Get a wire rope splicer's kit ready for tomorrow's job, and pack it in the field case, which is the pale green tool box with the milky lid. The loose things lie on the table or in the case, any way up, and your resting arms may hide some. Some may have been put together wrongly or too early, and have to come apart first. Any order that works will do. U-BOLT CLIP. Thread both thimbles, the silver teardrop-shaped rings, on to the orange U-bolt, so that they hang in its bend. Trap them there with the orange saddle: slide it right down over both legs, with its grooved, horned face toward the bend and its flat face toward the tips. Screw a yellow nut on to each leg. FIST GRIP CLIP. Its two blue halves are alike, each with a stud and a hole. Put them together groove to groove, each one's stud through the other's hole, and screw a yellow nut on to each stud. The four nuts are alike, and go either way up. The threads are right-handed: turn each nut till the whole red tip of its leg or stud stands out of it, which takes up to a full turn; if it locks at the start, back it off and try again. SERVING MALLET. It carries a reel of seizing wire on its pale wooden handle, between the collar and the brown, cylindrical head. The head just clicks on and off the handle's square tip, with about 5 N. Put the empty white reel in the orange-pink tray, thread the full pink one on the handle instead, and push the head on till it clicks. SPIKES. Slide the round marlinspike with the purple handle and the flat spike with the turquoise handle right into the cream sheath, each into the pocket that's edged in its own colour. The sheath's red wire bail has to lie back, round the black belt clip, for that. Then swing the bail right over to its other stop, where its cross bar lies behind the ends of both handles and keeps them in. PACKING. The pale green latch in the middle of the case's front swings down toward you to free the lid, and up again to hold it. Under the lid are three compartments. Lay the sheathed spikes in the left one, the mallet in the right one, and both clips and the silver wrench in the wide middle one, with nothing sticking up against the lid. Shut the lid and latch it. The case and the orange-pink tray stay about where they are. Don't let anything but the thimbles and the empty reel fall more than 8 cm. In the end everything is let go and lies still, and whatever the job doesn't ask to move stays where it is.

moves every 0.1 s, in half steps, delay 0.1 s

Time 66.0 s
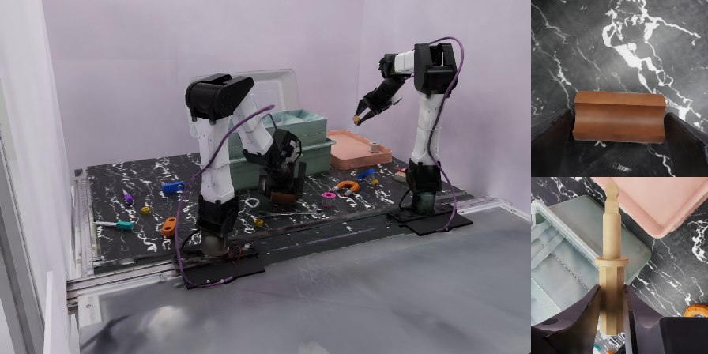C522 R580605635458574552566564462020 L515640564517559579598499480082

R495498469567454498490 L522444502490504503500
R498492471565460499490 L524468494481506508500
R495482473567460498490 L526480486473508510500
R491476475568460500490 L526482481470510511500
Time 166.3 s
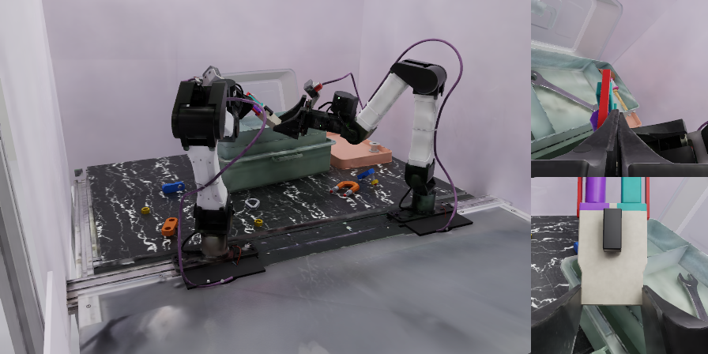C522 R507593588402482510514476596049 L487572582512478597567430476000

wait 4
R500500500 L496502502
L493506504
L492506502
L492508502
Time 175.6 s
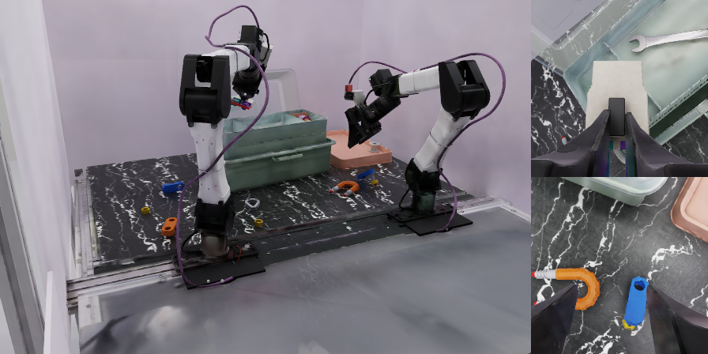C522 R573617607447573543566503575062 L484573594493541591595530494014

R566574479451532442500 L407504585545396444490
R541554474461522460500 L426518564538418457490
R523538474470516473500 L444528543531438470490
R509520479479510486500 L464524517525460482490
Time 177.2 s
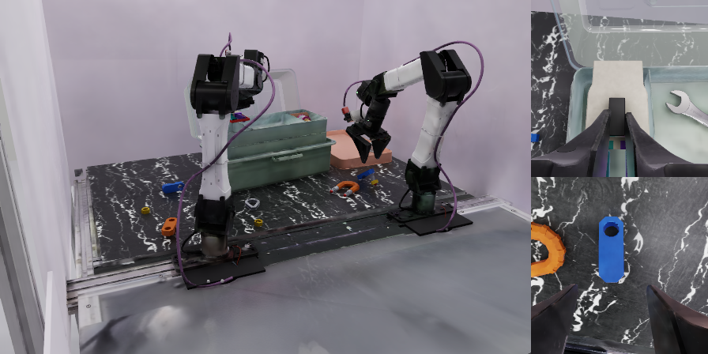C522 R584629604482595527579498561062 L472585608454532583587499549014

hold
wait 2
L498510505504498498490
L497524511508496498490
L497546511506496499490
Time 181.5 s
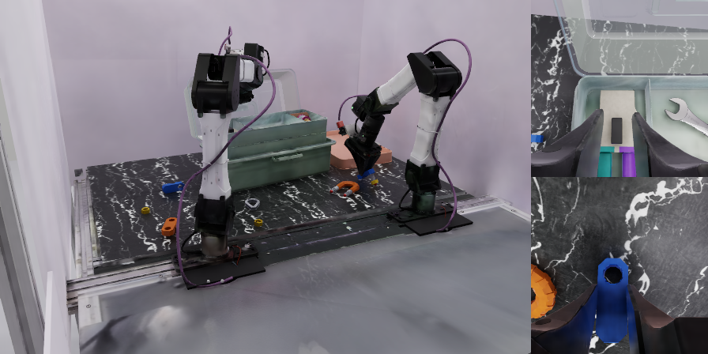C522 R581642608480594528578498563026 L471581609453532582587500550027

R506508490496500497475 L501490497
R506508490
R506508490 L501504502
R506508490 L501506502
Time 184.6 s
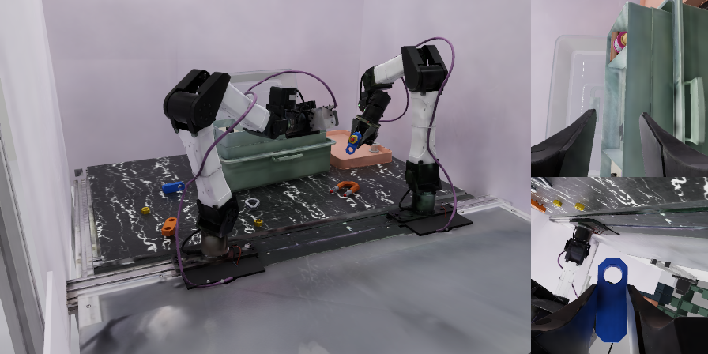C522 R566612583451574454585530457026 L528589576553513584514596476040

R417502531466528504490 L592552447510560562500
R435494528477520503490 L582552468508548550500
R449486527485516506490 L576546485507540539500
R462478522493512508490 L554526503505526522500
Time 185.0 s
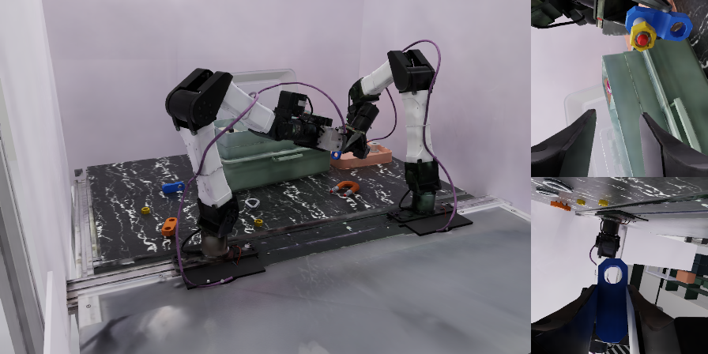C522 R556617585447565446580517442026 L541597569567528568478596482040

R471474518498508508490 L534510513504516512500
R476472515500506509490 L521496509504510503500
R480474513502504508490 L516492505502508499500
R480474513502502508490 L515494499502506499500
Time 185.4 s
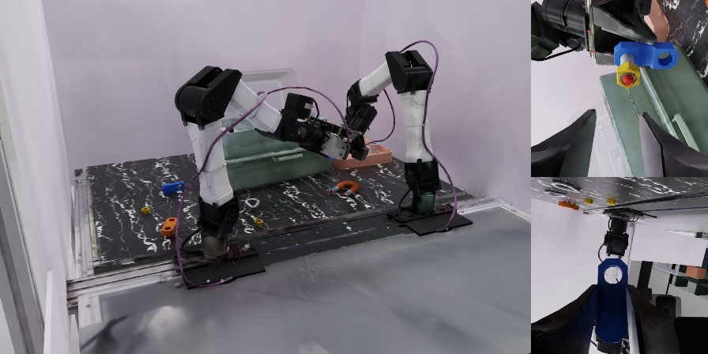C522 R555617585445564446578515440026 L544599571569531566472595484040

R482474512504502507490 L513494500501506497500
R484478508502502508490 L513494500501506497500
R490486503 L510494502
R497492499 L512494501
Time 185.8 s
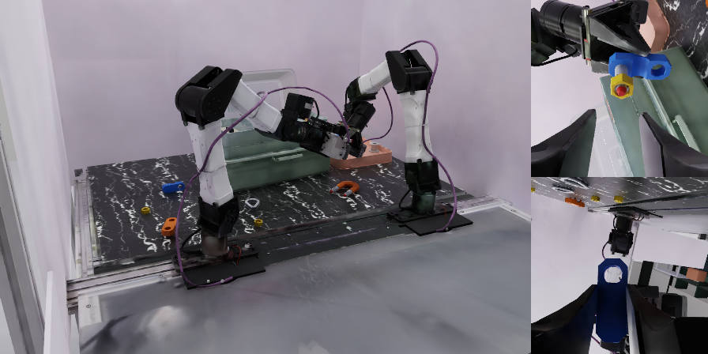C522 R552615587443563447577519439026 L544599571569531565472595484040

R499494498 L509494500
R502496499 L506496499
L503496501
hold
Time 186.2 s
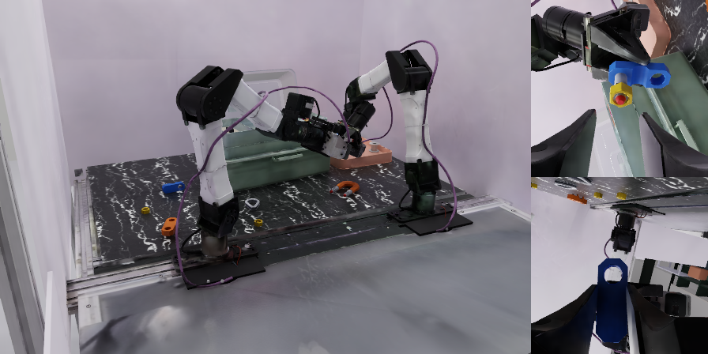C522 R552614587442562447577519439026 L546599570571531564473595485040

hold
hold
hold
hold
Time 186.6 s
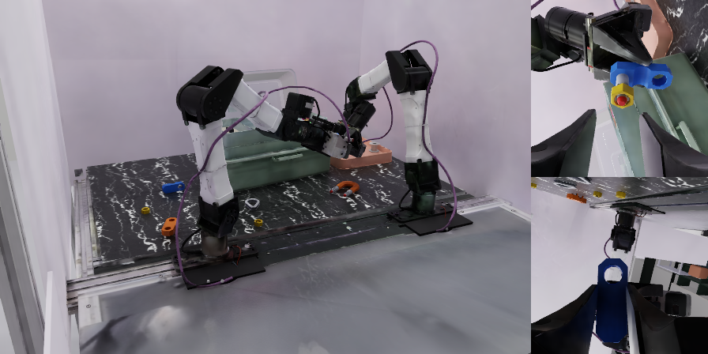C522 R552614587442562447577519439026 L546599571571530564473595485040

L494504519504498503500
L490506537509498504500
L495512546507496505500
L500514543506496503500
L507506530
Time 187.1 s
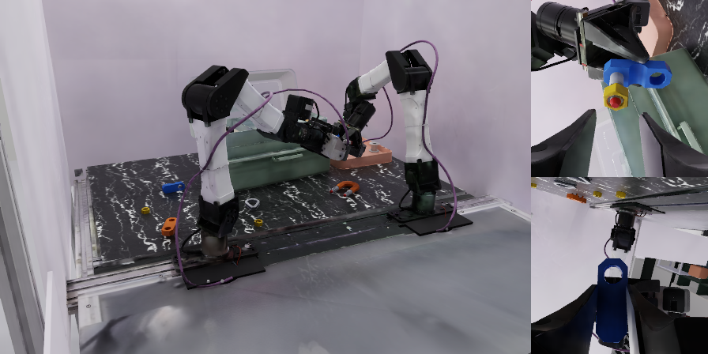C522 R552614587442562447577519439026 L546602576569531565470595486040

L508500523502500499500
L511496508502502499500
L518494495501504497500
L513496491
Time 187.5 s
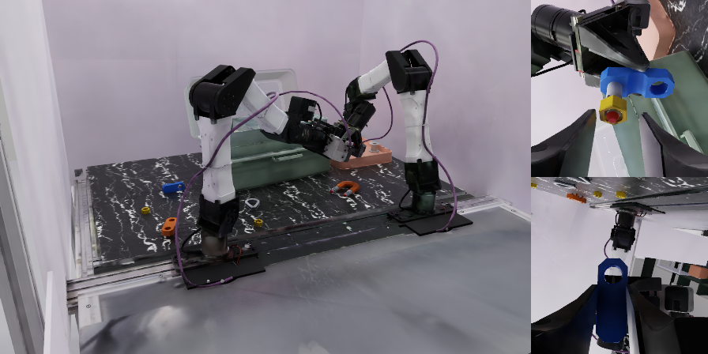C522 R552614587442562447577519439026 L547602578570530565471595488040

L510500493
L506502494
L504502495
L504502495
L504502495
L504502495498502501461
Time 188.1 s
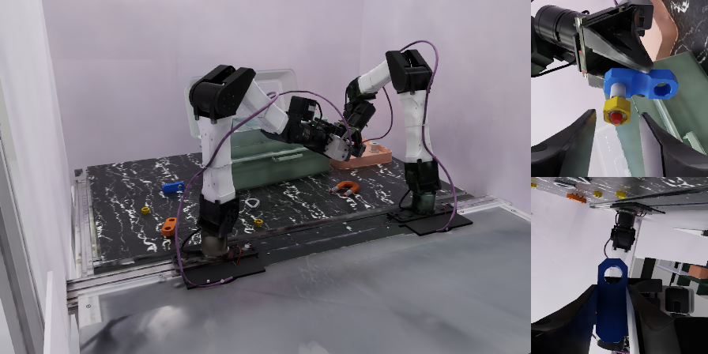C522 R552614587442562447577519439026 L548602578570530565471595488040

L503502496498502501461
L500502500498500501475
L500502500500500500480
L500502500500500500480
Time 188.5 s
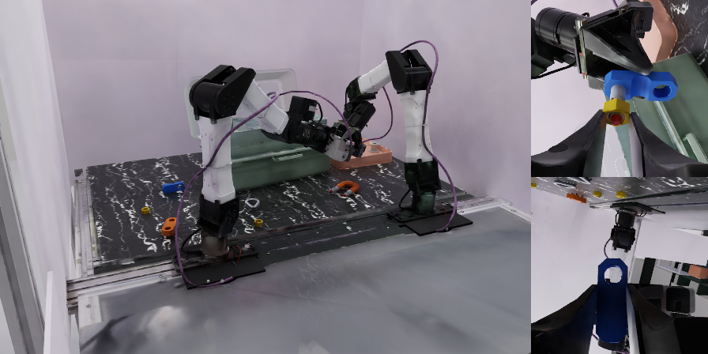C522 R552614587442562447577519439026 L548602577570530564471595488022

L500502500500500500480
L498498496478490471490
L496492493456480442490
L490488494434468410490
L483486493421460390490
L478484498417456381490
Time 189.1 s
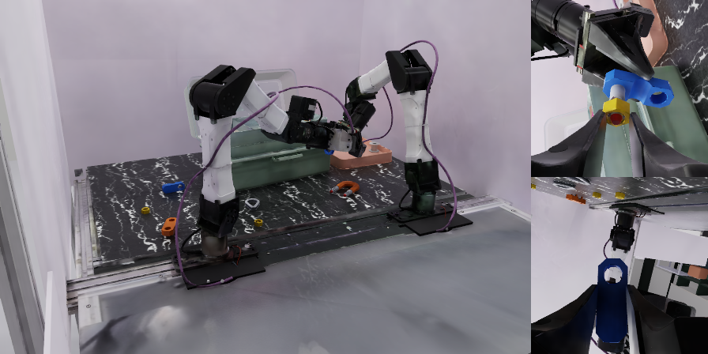C522 R552614587443563447577519439026 L549601577571524566502593464022

L471484502415452378490
L473484501414454376490
L475484500414454376490
L476484501414452376490
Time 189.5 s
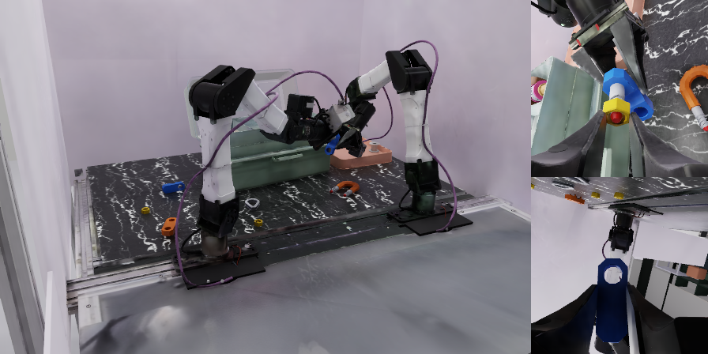C522 R553614587443563447577519439026 L548600577567515572554557438022

L474486502414452376490
L472488503414450376490
L470492503414450376490
L470494503414450376490
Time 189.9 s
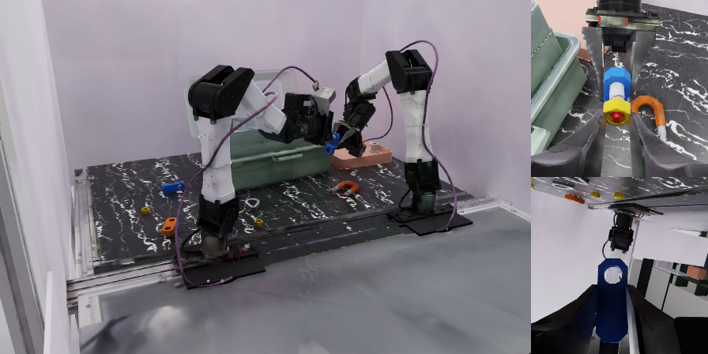C522 R552614587443563447577519439026 L547600578558512580581493442022

L468498503415450378490
L470500503413450379490
L469502501413450379490
L469504501415448382490
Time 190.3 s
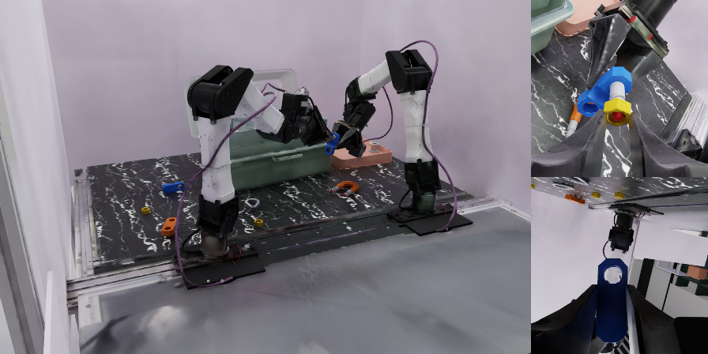C522 R552614587443563447577519439026 L546600578549518585568432475022

L469504501417450386490
L467506497428456402490
L465506494439460419490
L461502487461472448490
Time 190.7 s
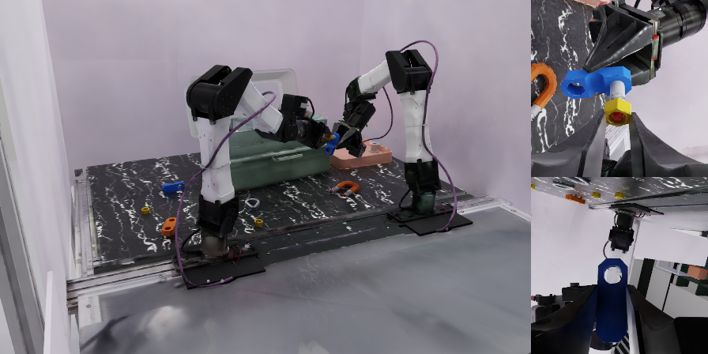C522 R552614587443562447577519439026 L545600578544527585529406515022

L456500481479480473490
L457496478490486490490
L458496481496488497490
L476498488498494501490
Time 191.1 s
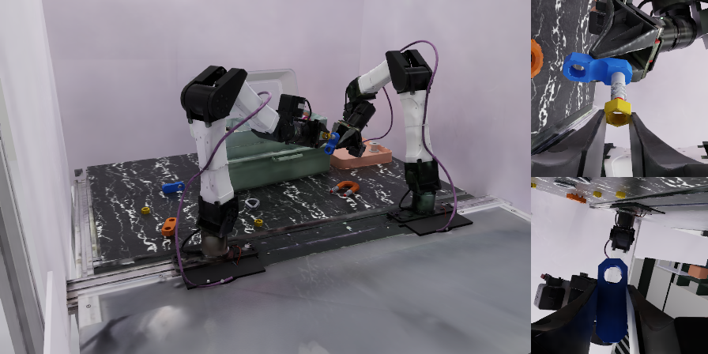C522 R552614587442562447577519439026 L543599575544529585516404524022

L493504495499498503490
L495510498
L495510498
L489510501499494503490
L488510502499494503490
L488510502499494503490
L488510502497494504490
L489510501
L489510501
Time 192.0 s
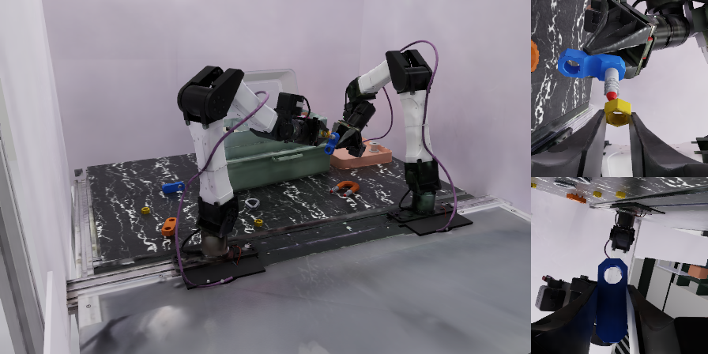C522 R552614587442562447577519439026 L542598575544529585516404524022

L491508500
L493506499
L495506498
L497504499
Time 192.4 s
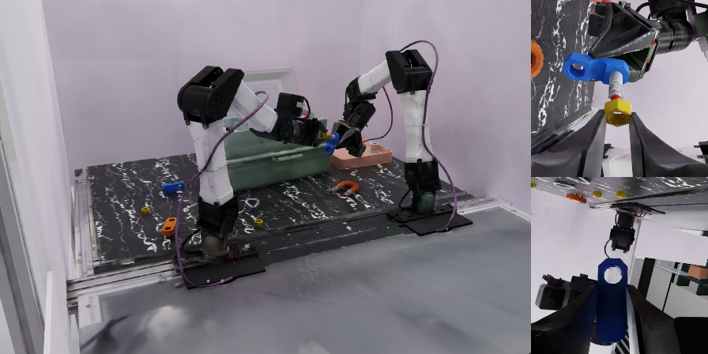C522 R552614587442562447577519439026 L541599575542530586517405525022

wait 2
L500496500
L500496500
L500496500
hold
L500496500
hold
L502496499
L481522474488498507490
L459548449471494513490
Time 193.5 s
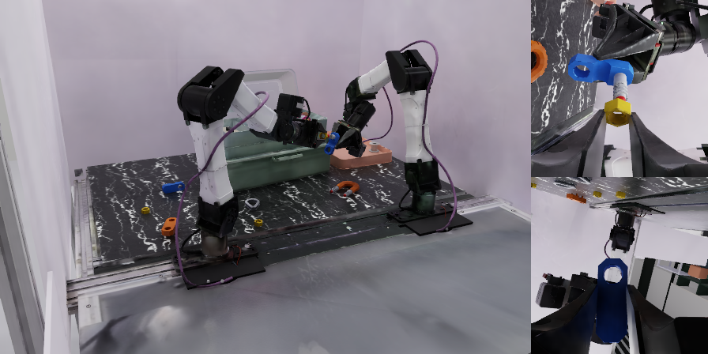C522 R552614587442562447577519439026 L541600575541531586517405526022

L436584434440484527490
L421610433413474542490
L416630436394468552490
L410638432383464557490
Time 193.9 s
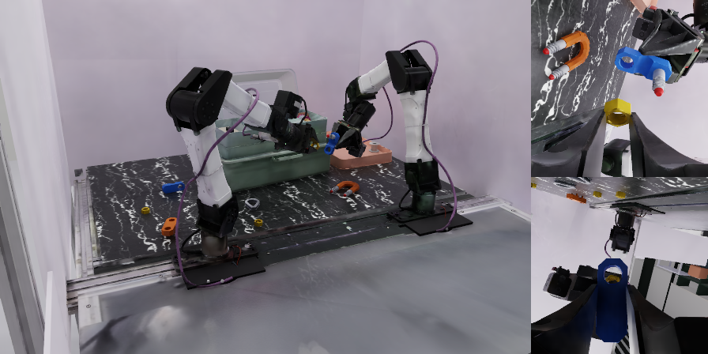C522 R552614587442562447577519439026 L533607567530558576525419553022

L409648426376464561490
L404650417372464561490
L411636430382466556490
L422616439394468547490
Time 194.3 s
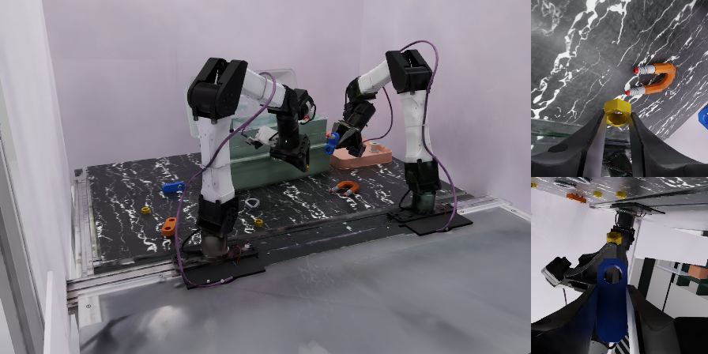C522 R552614587442562447577519439026 L526623563504590543529458586022

L444600455421476535490
L462590466445484525490
L472574465466492516490
L481560472478496509490
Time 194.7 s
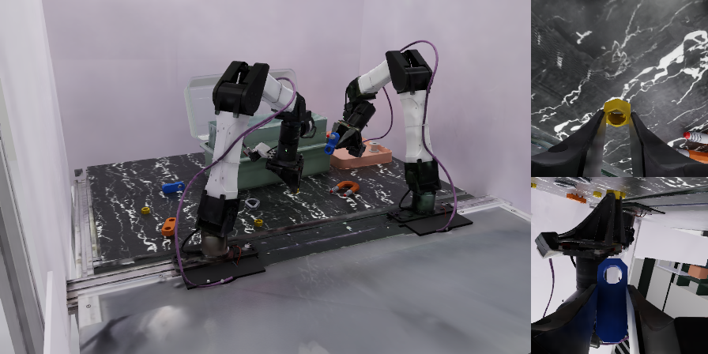C522 R552614587442562447577519439026 L520639561485599509524495597022

L483548477485496506490
L484546479487498505490
L486536482487498505490
L487528484487498505490
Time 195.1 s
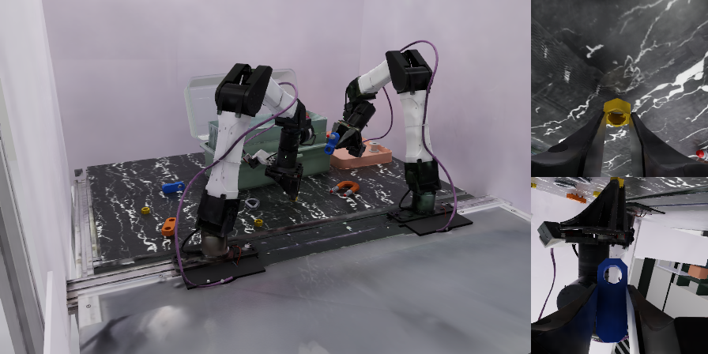C522 R552614587442562447577519439026 L519643560485599508524496597022

L487524484487498505490
L486522482487498505490
L486522482487498505490
L486522482485498506490
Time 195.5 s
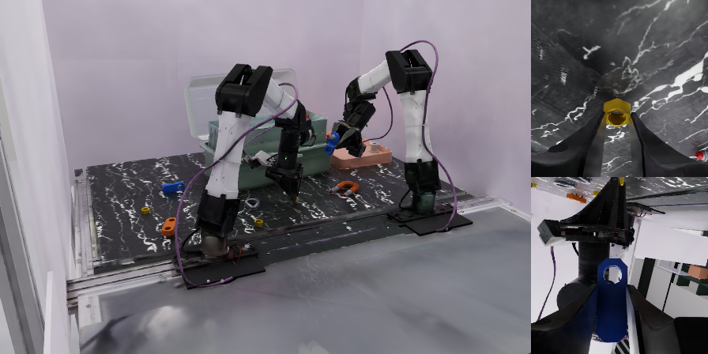C522 R552614587442562447577519439026 L520643560485599508524496597022

L486520482488498507490
L487512484489498506490
L492502489495498503490
L495498491
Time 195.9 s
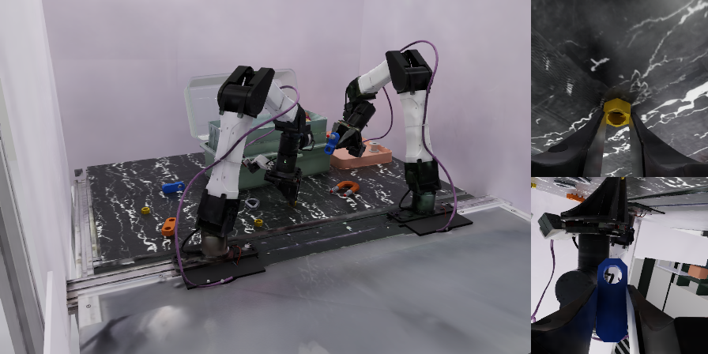C522 R552614587442562447577519439026 L518646559483599503523501597022

L496498493
hold
hold
hold
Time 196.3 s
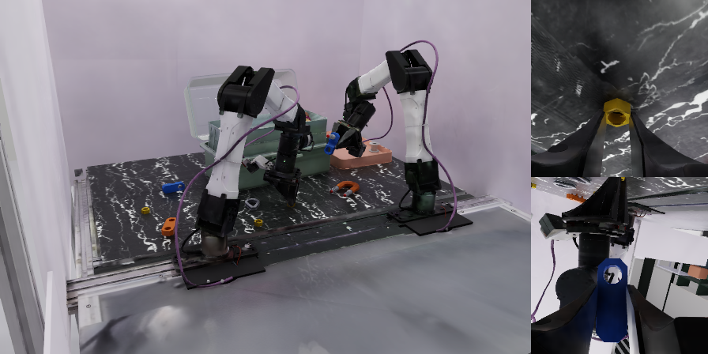C522 R552614587442562447577519439026 L518646558482598501523503597022

hold
hold
hold
hold
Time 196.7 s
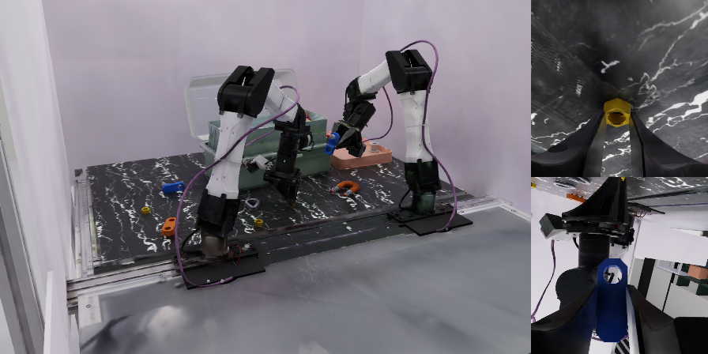C522 R552614587442562447577519439026 L518646558482598501522503598022

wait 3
L502498504502502499514
L502498504502502499514
L502498504502502499513
hold
R503498476502498508490 L498458501
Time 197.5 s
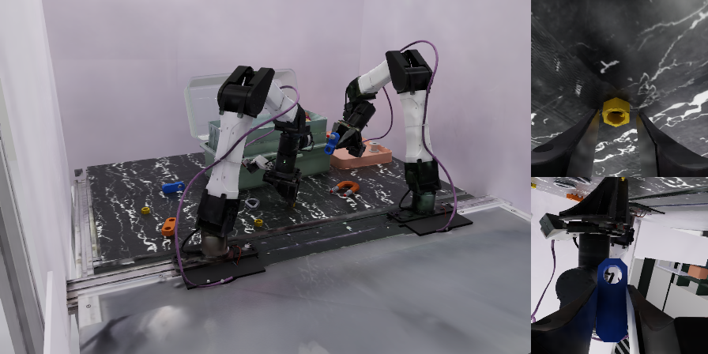C522 R552614587442562447577519439026 L518646558482598502522502598035

R507496453504498516490 L497418499
R510492413499498528490 L479400464505512504505
R509484384493498538490 L463394434506522508505
R477458397485498553490 L427406392506530515512
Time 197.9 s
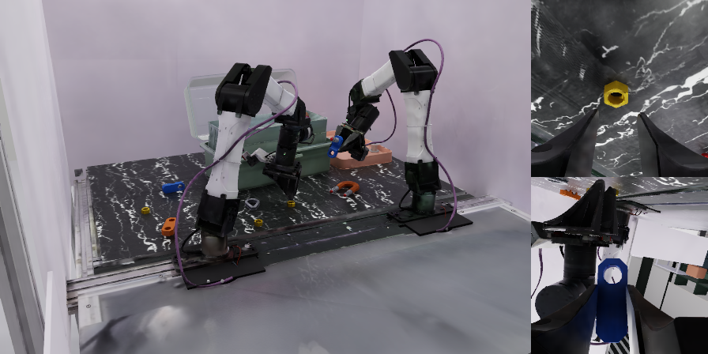C522 R555615577439558446576523439026 L517636556484599505523499597039

R446438415480496565490 L398424373503536523509
R423438462480496560490 L371434385503540528514
R419450489480498551490 L350434410506544528509
R436464507483500536490 L341432448511550530514
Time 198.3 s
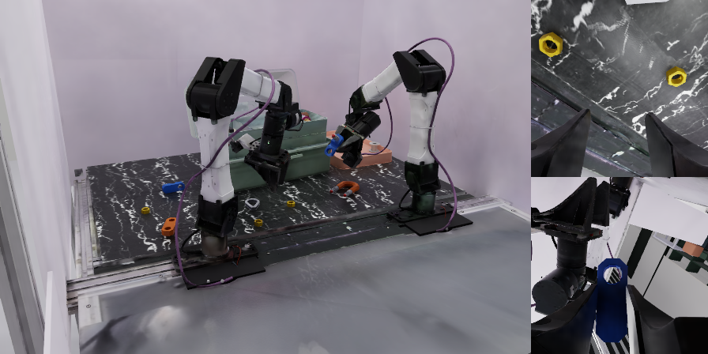C522 R547608566430539440572537441026 L502623538480597513539496592055

R449476516485502526490 L335434475512554532509
R466480513490504519490 L341436528518556534514
R479482507491504514490 L348438572523558535509
R486486503491504509490 L353458607521556534514
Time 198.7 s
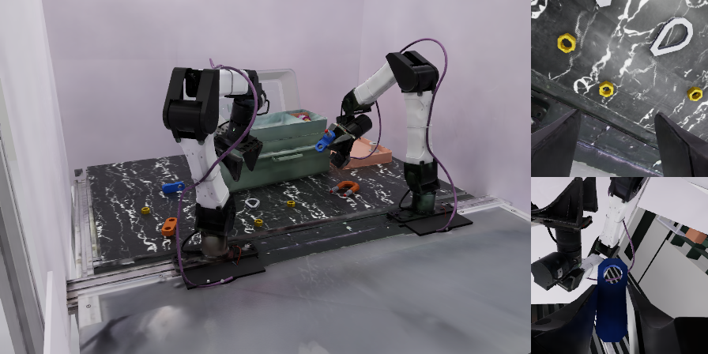C522 R542607568428532439569541440026 L478613537474593526554491584071

R488488502492502506490 L364466636522556533508
R489490501492502506490 L371474654526556532514
R491490500492502506490 L380480666527556529509
R492492502494502506490 L382492667528554528510
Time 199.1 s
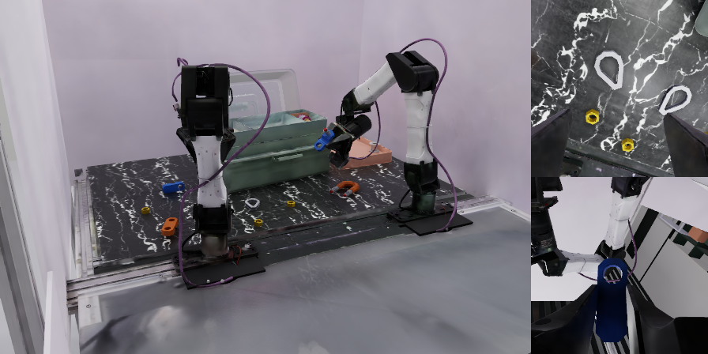C522 R542606568427530439568541439026 L456613553469588536568495573087

R495496503496500505490 L385496667530550527500
L387524653530550527500
L387546637527550526500
L403560608526544523500
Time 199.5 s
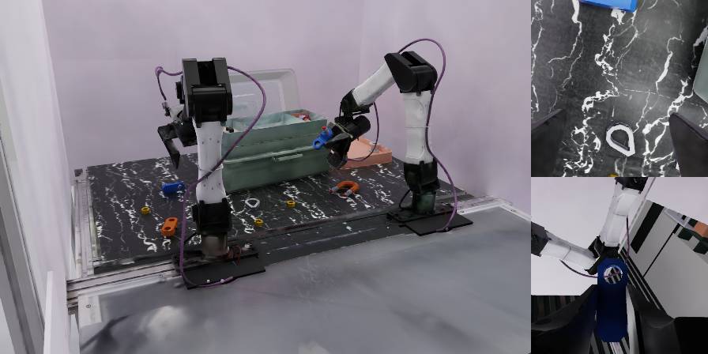C522 R541605569426527438567541437026 L439619570469583547581497559090

R503498496 L423570582522536520500
L457556559518528513500
L476532553517518511500
L485504549518512509500
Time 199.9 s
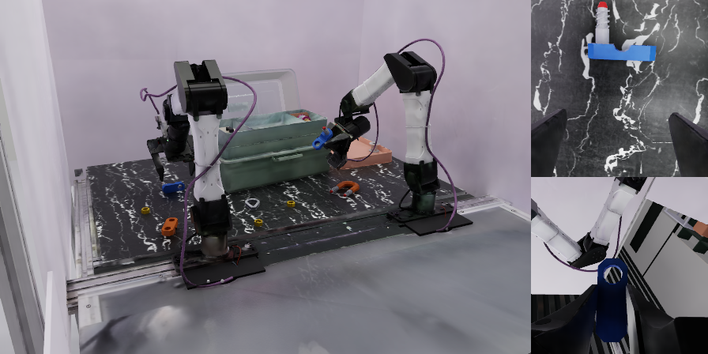C522 R541605568426527438567541438026 L431632575471580552587500549090

L488492541515508508500
L490492532512508505500
L493496526509506504500
L494498523508506502500
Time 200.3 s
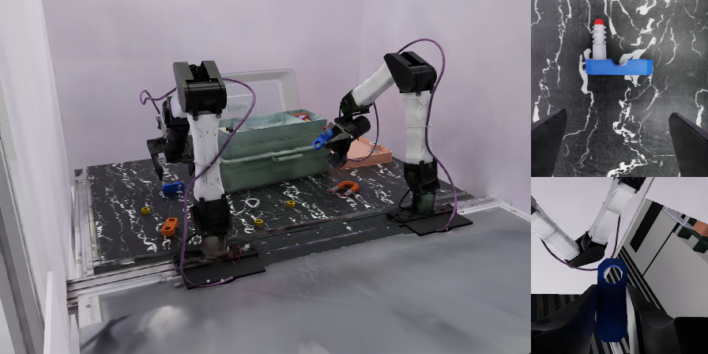C522 R541605568426527438567541438026 L430631577470578555588500548090

L494498523508504502500
L495498521508504502500
L496496514505502502500
L498496508
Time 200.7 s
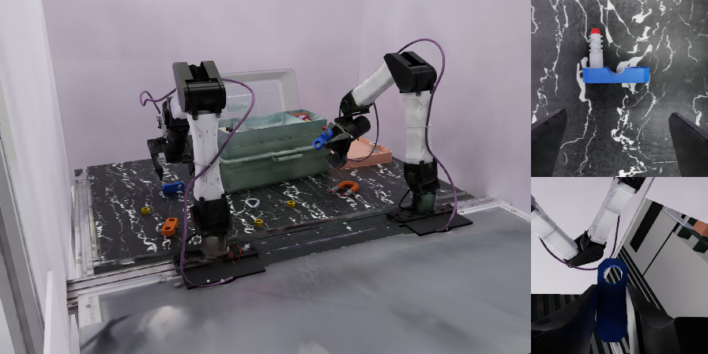C522 R541605568426527438567541438026 L430631580471576558589499546090

L497498504
hold
hold
hold
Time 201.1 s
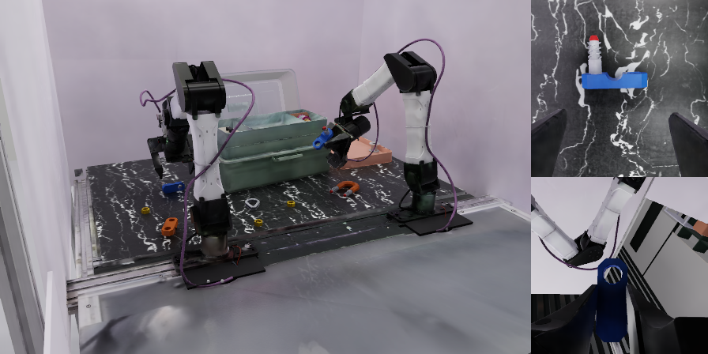C522 R541605568426527438567541438026 L429631580471576559589499546090

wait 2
L495510512501500502500
L488522524503498505500
L486538533503498505500
L487546534503498505500
L489542531503498505500
L491538525505500504500
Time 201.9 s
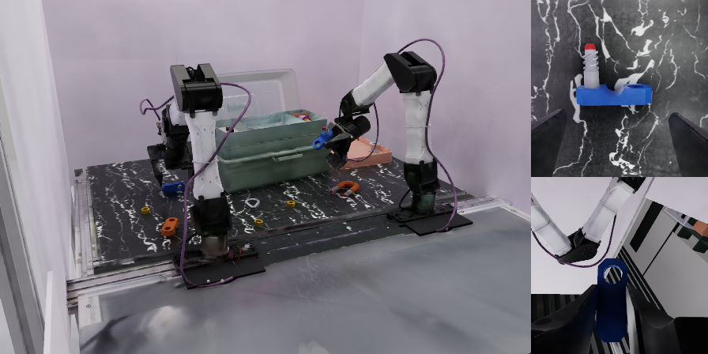C522 R541605568426527438567541438026 L428639583471577558589499546090

L494528519
L495524512502500504500
L497516504
L497510499
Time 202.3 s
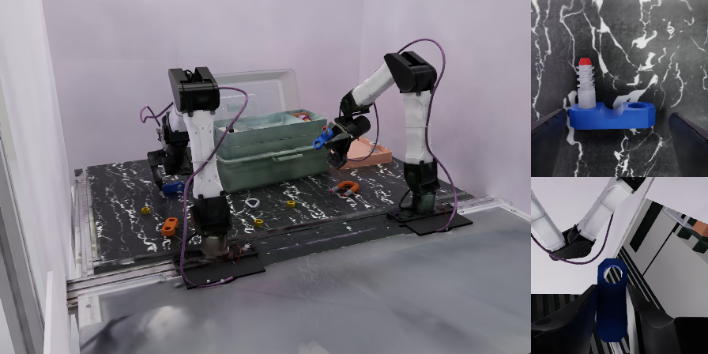C522 R541605568426527438567541438026 L427644586471576558589499546090

L498504496
L498502496
L499504494
L499504494
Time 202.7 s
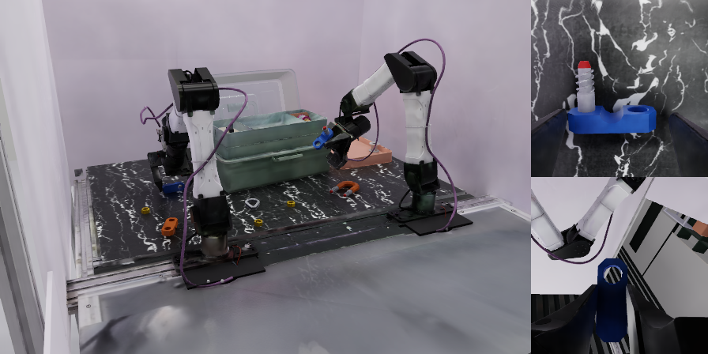C522 R541605568426527438567541438026 L427644586471575559589499545090

L499504494
L500502496
L499500498498498501460
L497498499498498501460
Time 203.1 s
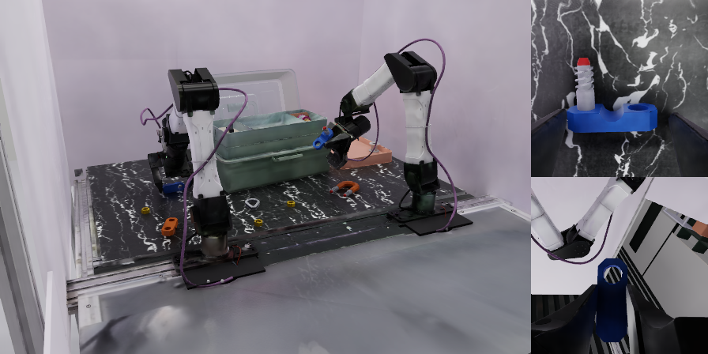C522 R541605568426527438567541438026 L427645586471576558589499545080

L497498499498498501460
L500498500498498501460
L500498500500498500460
L500498500500498500460
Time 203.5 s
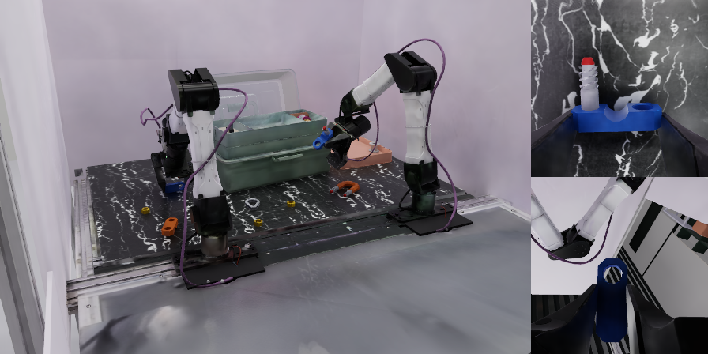C522 R541605568426527438567541438026 L427645585470576558589500546070

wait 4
L502460499
L504422500502500499490
L539420459497502490490
L571420424495506482490
